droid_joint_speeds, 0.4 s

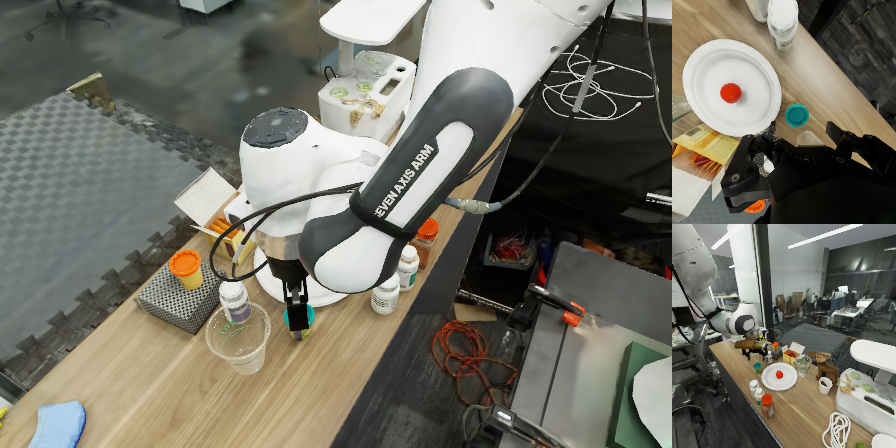R joints 1 31 12 -123 -14 152 -17, 547 136 96, 0 0 -100, -64 76 0, 83. Camera 295 430 723, 34 -56 -75, -86 -52 0

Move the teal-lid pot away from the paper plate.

[0.03, 0.21, -0.06, 0.08, -0.09, 0.13, 0.06, 0.00]
